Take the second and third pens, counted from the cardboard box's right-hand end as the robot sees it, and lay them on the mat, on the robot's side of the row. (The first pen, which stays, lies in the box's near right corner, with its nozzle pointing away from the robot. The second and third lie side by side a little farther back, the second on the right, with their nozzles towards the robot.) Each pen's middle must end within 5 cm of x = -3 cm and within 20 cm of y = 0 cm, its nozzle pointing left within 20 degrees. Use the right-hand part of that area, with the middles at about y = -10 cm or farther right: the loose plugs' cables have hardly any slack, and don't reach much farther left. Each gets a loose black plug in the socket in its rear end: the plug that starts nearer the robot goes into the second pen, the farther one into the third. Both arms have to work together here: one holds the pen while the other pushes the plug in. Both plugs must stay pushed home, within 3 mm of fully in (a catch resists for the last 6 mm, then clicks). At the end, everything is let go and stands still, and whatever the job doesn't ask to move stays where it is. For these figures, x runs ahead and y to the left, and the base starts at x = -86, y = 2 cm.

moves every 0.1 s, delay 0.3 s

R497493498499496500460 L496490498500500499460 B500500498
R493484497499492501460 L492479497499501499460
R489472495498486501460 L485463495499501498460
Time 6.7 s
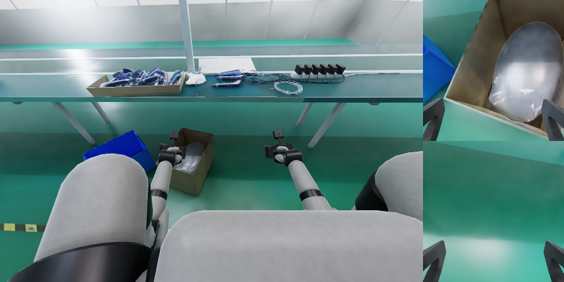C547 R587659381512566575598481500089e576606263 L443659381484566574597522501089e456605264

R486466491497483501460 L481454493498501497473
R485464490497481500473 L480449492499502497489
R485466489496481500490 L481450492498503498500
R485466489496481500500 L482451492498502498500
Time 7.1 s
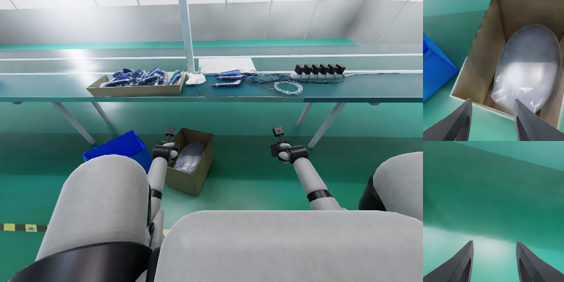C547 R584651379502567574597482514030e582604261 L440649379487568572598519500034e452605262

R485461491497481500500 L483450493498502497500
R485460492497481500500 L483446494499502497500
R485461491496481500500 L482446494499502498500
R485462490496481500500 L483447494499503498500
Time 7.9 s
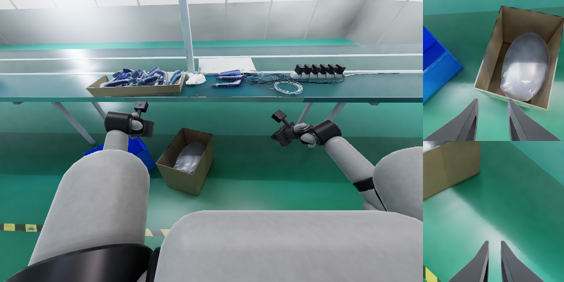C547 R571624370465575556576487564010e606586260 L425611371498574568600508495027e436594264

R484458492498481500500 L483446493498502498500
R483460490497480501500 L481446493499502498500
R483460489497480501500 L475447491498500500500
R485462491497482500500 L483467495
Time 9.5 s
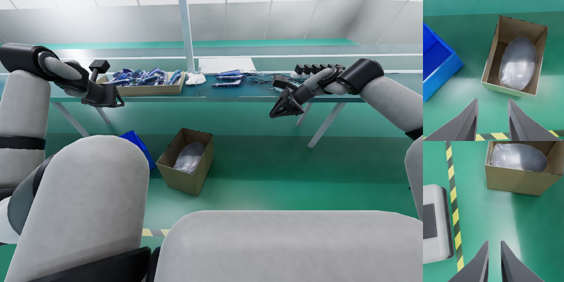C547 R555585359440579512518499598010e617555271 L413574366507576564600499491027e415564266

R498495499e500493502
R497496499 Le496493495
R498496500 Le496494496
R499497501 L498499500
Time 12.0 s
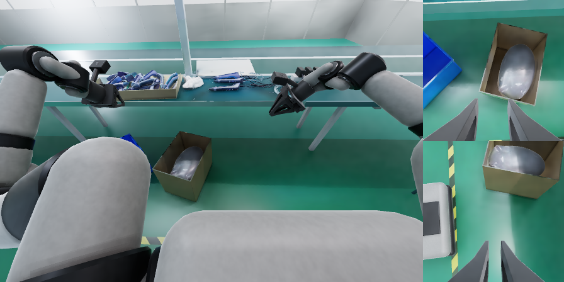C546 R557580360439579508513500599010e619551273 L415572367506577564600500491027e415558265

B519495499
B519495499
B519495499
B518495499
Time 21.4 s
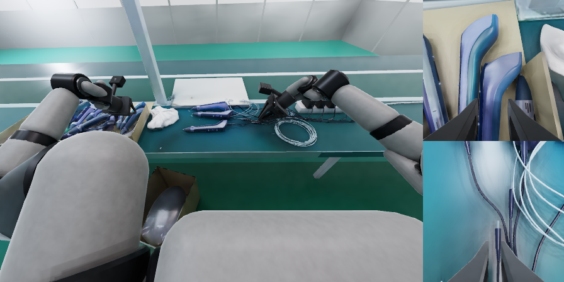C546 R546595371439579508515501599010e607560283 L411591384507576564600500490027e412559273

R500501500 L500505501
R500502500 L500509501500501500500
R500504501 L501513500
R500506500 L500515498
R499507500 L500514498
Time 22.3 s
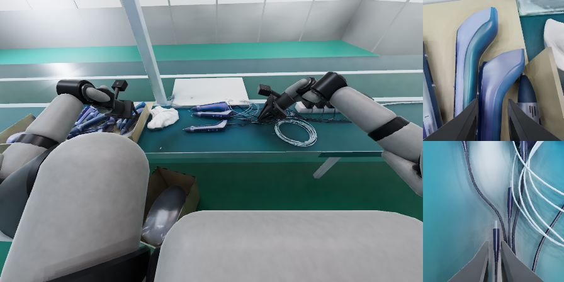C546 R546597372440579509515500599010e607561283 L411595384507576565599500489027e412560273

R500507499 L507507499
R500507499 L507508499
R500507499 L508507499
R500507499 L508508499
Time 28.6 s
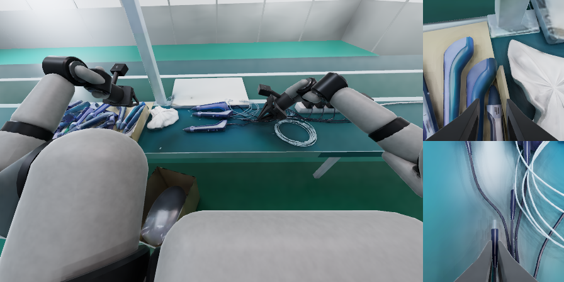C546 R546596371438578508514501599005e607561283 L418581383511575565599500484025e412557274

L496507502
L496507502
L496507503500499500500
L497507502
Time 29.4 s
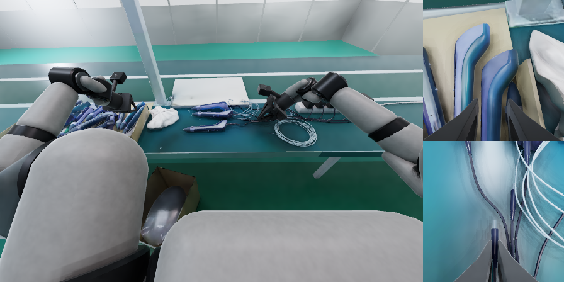C546 R546596371438578508514501599005e607561283 L413588384508576564599500488026e412557274

L500502502
hold
hold
hold
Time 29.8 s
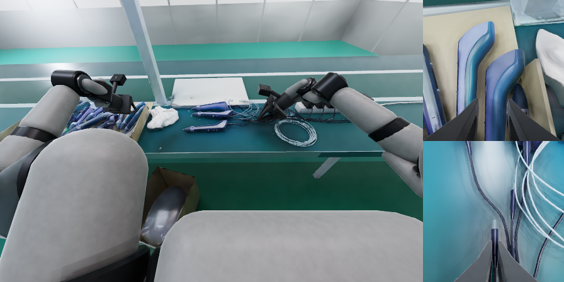C546 R546596371438578508514501599005e607561283 L411590385507576564599500489026e412557274

hold
hold
hold
hold
hold
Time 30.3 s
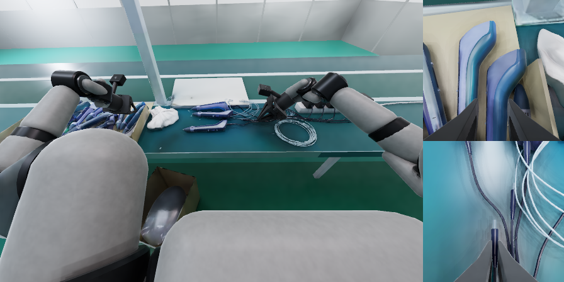C546 R546596371438578508514501599005e607561283 L411590385507576564599499489026e412558275

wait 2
L501505501
L502509501
L502513501
L501514501
L501516499
L501514499
L500512499
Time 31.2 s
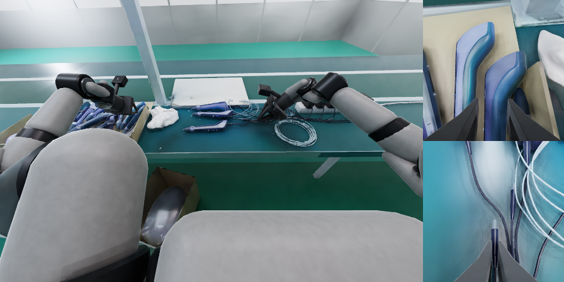C546 R546596371438578508514501599005e607561283 L412592386507576565599500489026e413559275

L500510499
L499511498
L498513497
L497515496
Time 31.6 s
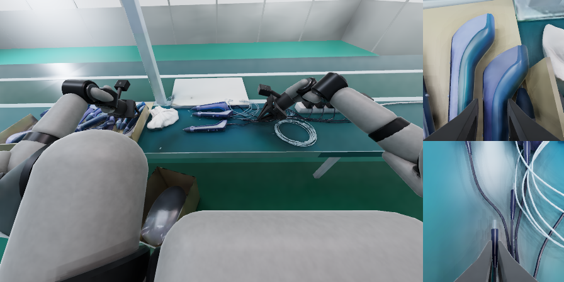C546 R546596371438578508514501599005e607561283 L412596387507575565599500489027e413560275

L496516495
L496517495497500500500
L496517495
L497512496
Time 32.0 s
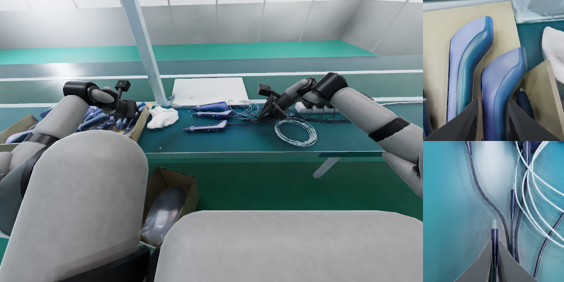C546 R546596371438578508514501599005e607561283 L412597387508574566599500488027e413561275

L497510495
L497511495
L497510495
L497510495
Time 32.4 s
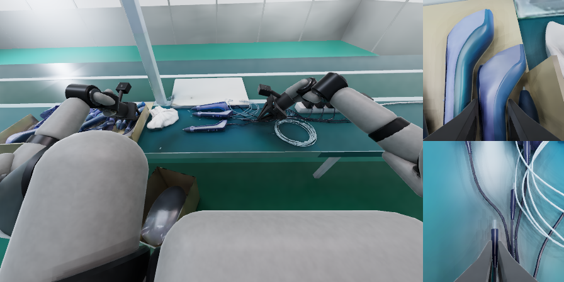C546 R546596371438578508514501599005e607561283 L412599387509575566599499488027e413561275

L497510495
L498510496
L498510496
L497505497498498500500
L496501498498496500500
L494501498498497500500
L492501498
L494502498
L495503498
L498505497
L500507497
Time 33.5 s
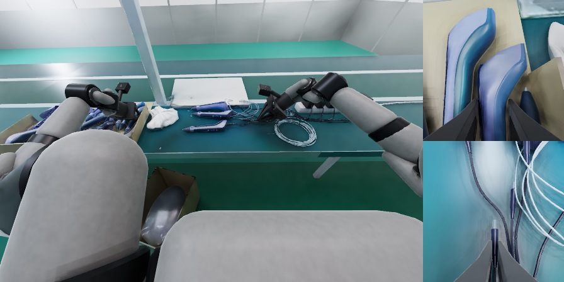C546 R546596371438578508514501599005e607561283 L411599387508575565599498490027e414561275

L500508497
L500509497
L499510496
L499511496
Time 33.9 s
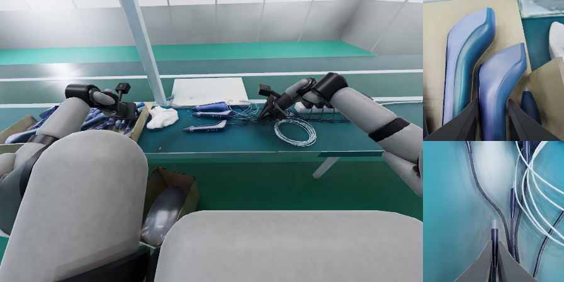C546 R546596371438578508514501599005e607561283 L411599387508575565599499490027e413561275

L499511496
L499511496
L499510496
L499511496
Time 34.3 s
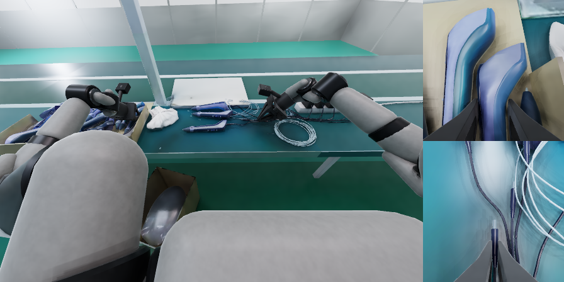C546 R546596371438578508514501599005e607561283 L411599387507575566599499490027e414562275

L499511496
L499511496
L499511496
L499511496
L500509496
L501508497498498501500
L502508498
L503509497
L503508497
L503508497
L502508496
L502508496
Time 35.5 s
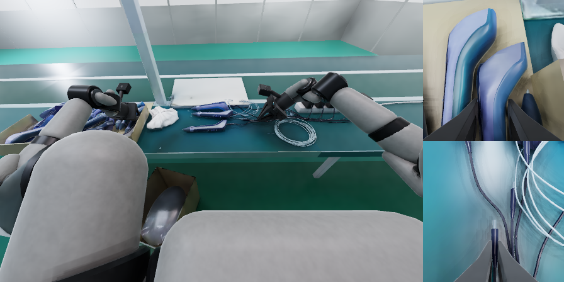C546 R546596371438578508514501599005e607561283 L411599388505575566600500492027e414562275

L502508496498500499472
L502508496498500499472
L502508496498500499474
L502508496498500500474
L502508496498500500474
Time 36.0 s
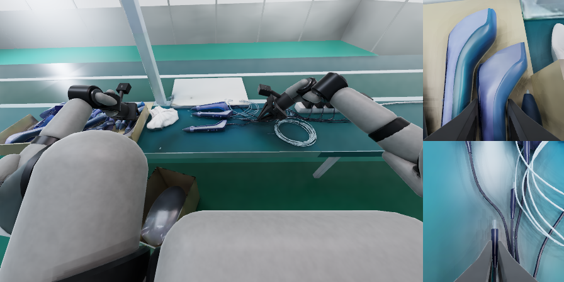C546 R546596371438578508514501599005e607561283 L411599388505575566600500492027e414563275

L502508496
L502508496
L502508496
L502508496
L502508496
L502508496
L502508496
L502508496
L502503498
L501498499
L501494500
L501491502
L501487503
L500485503
L501486504
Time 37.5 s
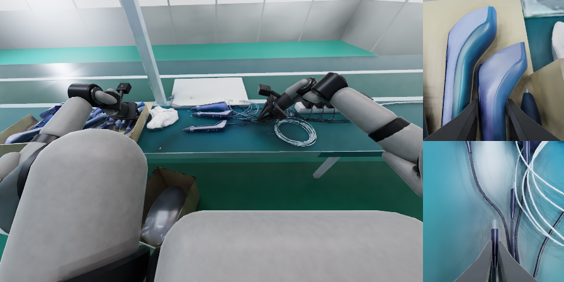C546 R546596371438578508514501599005e607561283 L411599387505576564600500492026e414562276

L501490503
L501493502
L501494502
L501494502
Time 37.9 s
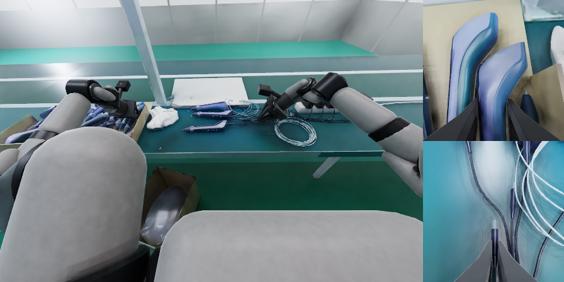C546 R546596371438578508514501599005e607561283 L411597388504577564600500493026e414561277

L501493502
L501494502
L501496501
L501498501
hold
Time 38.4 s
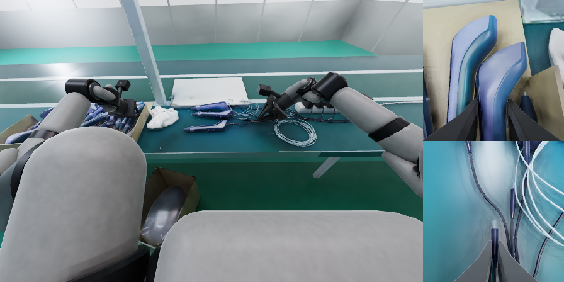C546 R546596371438578508514501599005e607561283 L411597388505577564600500492026e414560277

hold
hold
hold
R503499498 L500494501
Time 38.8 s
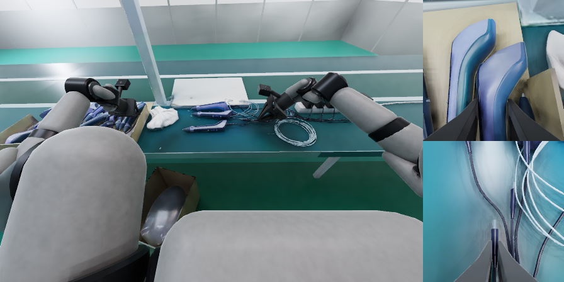C546 R546596371438578508514501599005e607561283 L411596388505576564600500492026e414560277

R505499495501499500496 L500488502
R508497490501498499496 L500476505
R510499486500497499496 L501469506
R510498487500497499496 L509466499
R511499487500497499496 L517468492501502499490
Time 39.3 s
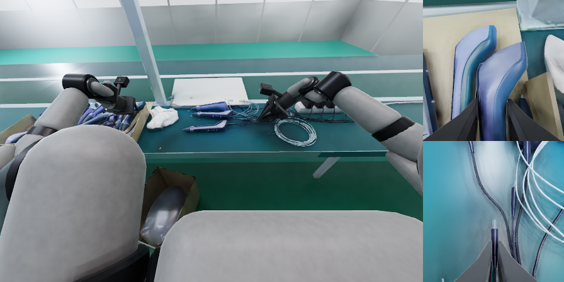C546 R547595370439579509513500599005e609560282 L411592389505576564600500492026e414559278

R507500489 L514478492
R507500490499498500496 L517492487500505501490
R506499490500497500496 L524500481499509501490
R507499490 L526502480499510501490e490495483
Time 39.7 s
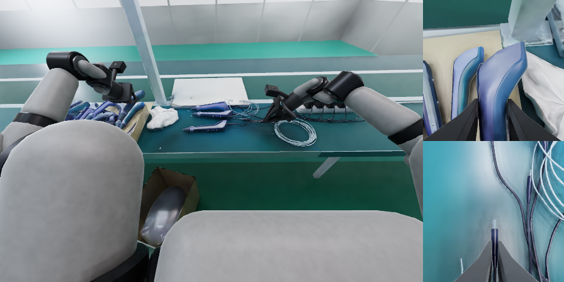C546 R550594366439579507510499599005e612558278 L415580388507576565600498490026e414555280

R507500490499498500496 L526503481499511501490e490493483
R507500490499497500496 L526503481500511502490
R507499490 L528503480500512501490
R507498489500497499496 L530505480500512500490
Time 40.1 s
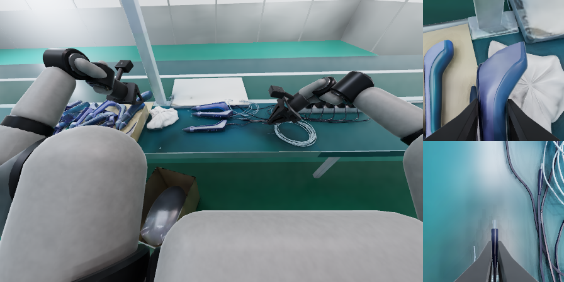C546 R553593362440579505508499600005e615556274 L426577381516576563597498477026e412555275

R508500489 L530505480500512500490
R508499490500498500496 L530506480500512500490e494493486
R508500490500498500496 L530506480499512500490e494491488
R507500490500497499496 L530505480499512501490
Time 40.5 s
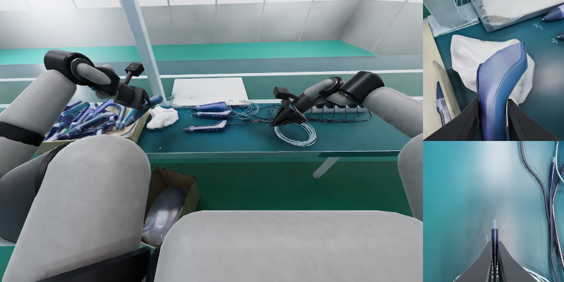C546 R556592358440580503504499600005e617553271 L438577373526576560592500461026e409554269

R507500490 L531504481500512500490
R507499490500498500496 L533505482500512500490
R508499490500498500496 L533506484500512500490
R508500491500498499496e505481492 L533504485500512500490
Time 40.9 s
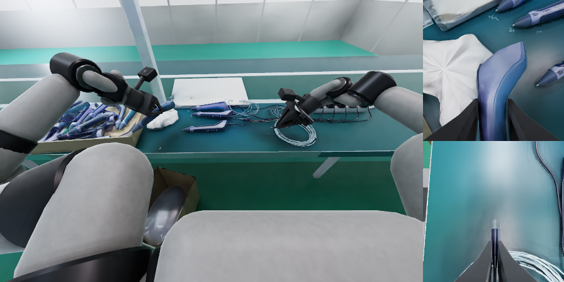C546 R559591354440580501501500600005e619550268 L450578365535576554584500446026e407552265

R507500491501498499496e504479492 L533506486500512500490
R506500491 L534505488500513500490
R506500493501498499496 L533501491501512501490e500486507
R506503493 L533501493502512501490
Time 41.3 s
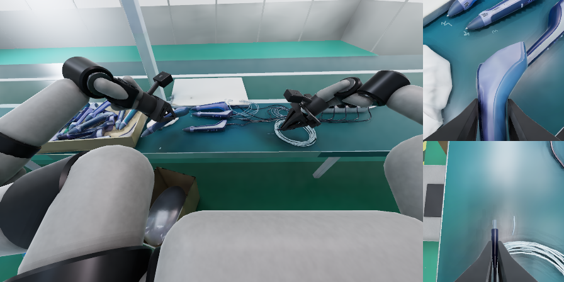C546 R562590350441580499498500600005e621544264 L464580358545576547574499432026e407551265

R504503493 L535500494502512500490
R504503494500499500496 L537499495502512500490
R503504495 L539498495502512500490
R501504496 L538499496502512499490
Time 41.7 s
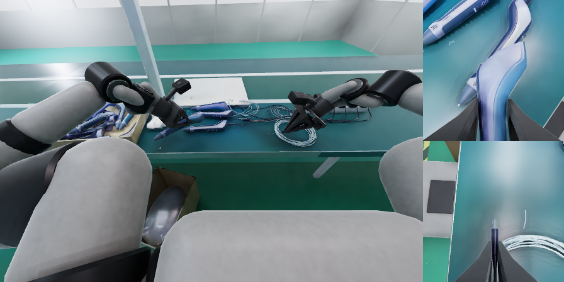C546 R564590346441581498496500600005e621538262 L477583353551577538561498421026e408548268

R501505497 L538500495502512499490e511502518
R500507496 L537501495501511499490e511500519
R498509496 L536499498502511499490
R498509496 L536499499502511499490
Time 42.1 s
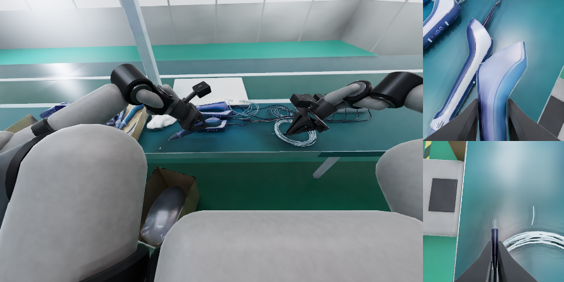C546 R565591344442581497495500600005e621533261 L493585350557577529546499411026e411551275

R498509497 L538501496501512499490
R498509497 L538502496501512500490e516497521
R497509496 L537501496501511500490e517495521
R496507497 L537499497502512499490
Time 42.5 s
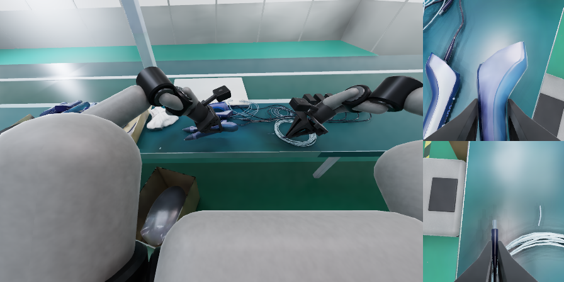C546 R565594343442581497495500600005e621532260 L507587348561577519531499405026e417553282

R495504499 L537500498502512499490
R493503500 L538503495501512499490
R495503501 L524500497501507499490
R494502501 L519504498501505499490
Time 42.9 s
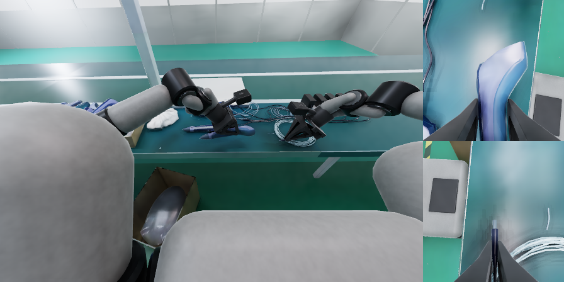C546 R563596342441581497495500600005e621532260 L521589345563577509515499401026e424552290

R494501502 L517511499500506500490
R493500501 L520512496500506499490e512501509
R495500501e499499501 L512509499501503499490
R498500502 L504510503
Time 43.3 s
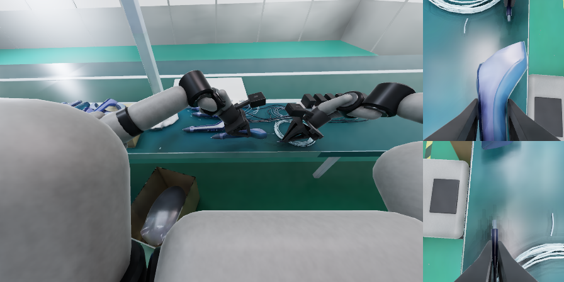C546 R562597341442581496495501600005e622533260 L531591344564577502505499400026e429553295

R499497505 L500511503
R501496506503500499496 L501510502
R501499504 L501510501
R501499504 L501509502
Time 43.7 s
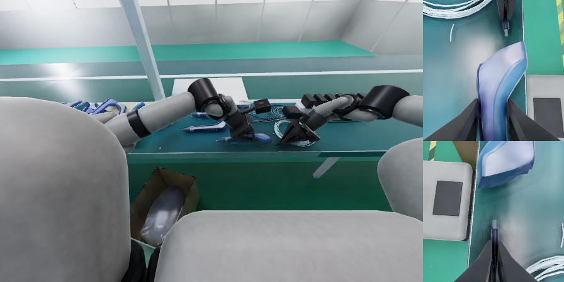C546 R559598340441581495494502600005e621534261 L535595343565576499500499400026e432554297

R500499503 L502509501
R500500502 L501509502
L501507501
L501504502
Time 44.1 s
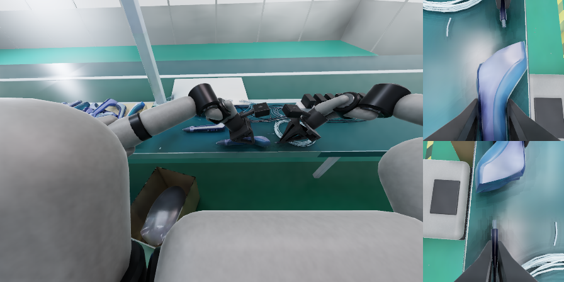C546 R560597341442581496494501600005e621534261 L535598343565576499500499400026e432555296

L501502502
L501502501
L501502501
L501502501
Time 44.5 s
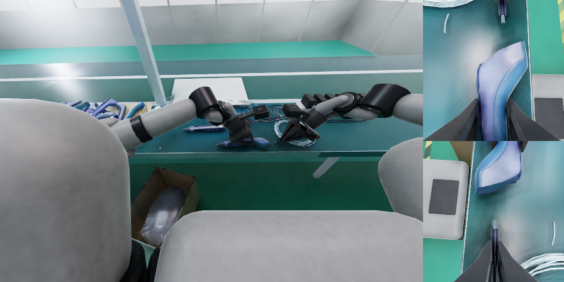C546 R560597341442581497494500600005e621534261 L535600343565576499500499400026e432556296

hold
hold
R498500501
R495499502
R496499501
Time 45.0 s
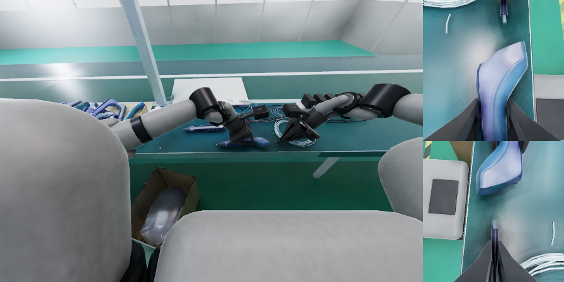C546 R560597341442581497494500600005e621534261 L535600343565576500500499400026e432556296

R495500499
R493501497
R492500496
R492500495
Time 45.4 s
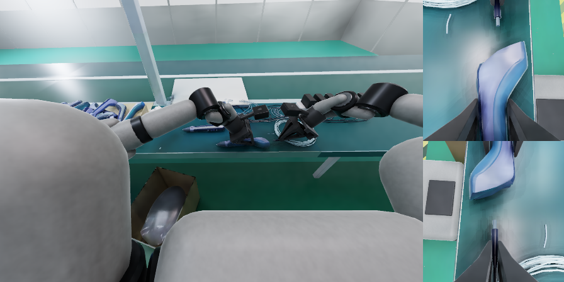C546 R559597343442581499495498600005e621537261 L535600343565576500500500400026e432556296

R492501495
R492501495
R491502495e499498502
R490503493e498498503
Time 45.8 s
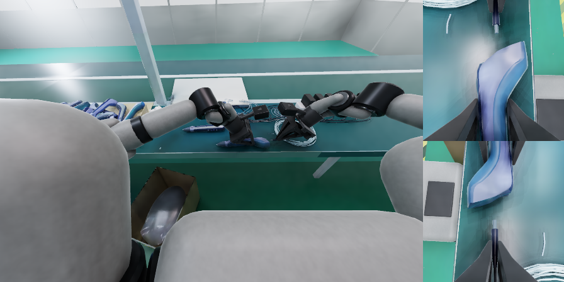C546 R556596343442582499496498600005e621538262 L535600343565576500500500400026e432556296

R490500494
R487501493498498502496
R485501492498498502496
R483500491498497503496
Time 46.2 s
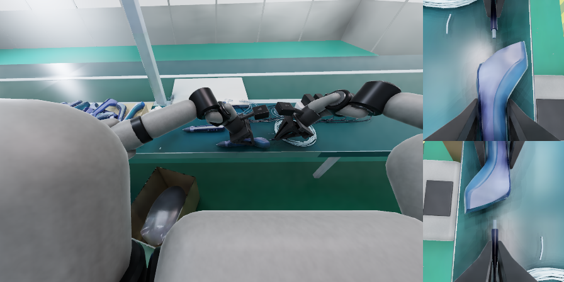C546 R555596344444583500497498600005e621538263 L535600343565576500500500400026e432556296

R480499491499496504496
R500500500500500500496
R500500500500500500496
R504502501
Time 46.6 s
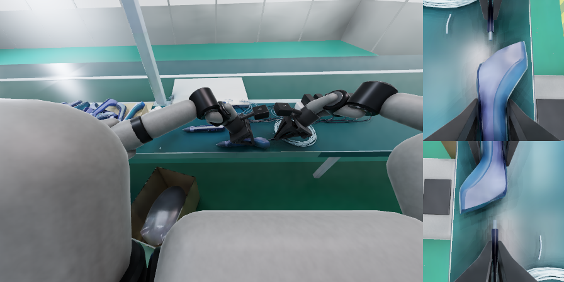C546 R555597345445583501498497600005e621540263 L535600343565576500500500400026e432556296

R500502498
R501502498
R507502496
R513503494
